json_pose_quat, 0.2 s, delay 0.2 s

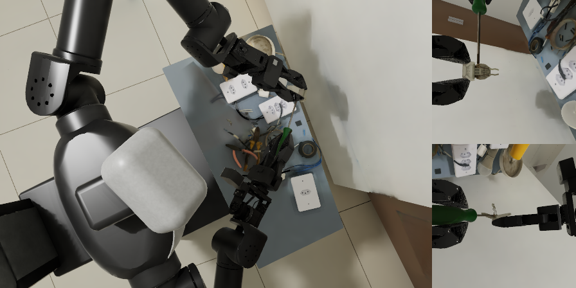R 413 -48 254, 80 56 -22, 48 -37 80, 23. L 510 46 265, 59 -63 -51, 69 72 -8, 23. Camera 217 -17 1257, 0 4 -100, 90 -44 -1
{"right": {"position": [0.413, -0.048, 0.254], "rotation": [0.109, 0.554, 0.552, 0.613], "gripper": 0.023}, "left": {"position": [0.510, 0.046, 0.265], "rotation": [0.443, 0.308, 0.814, -0.216], "gripper": 0.023}}

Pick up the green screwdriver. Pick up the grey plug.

{"right": {"position": [0.413, -0.048, 0.256], "rotation": [0.348, 0.330, 0.658, 0.581], "gripper": 0.000}, "left": {"position": [0.508, 0.044, 0.265], "rotation": [0.441, 0.311, 0.813, -0.221], "gripper": 0.011}}
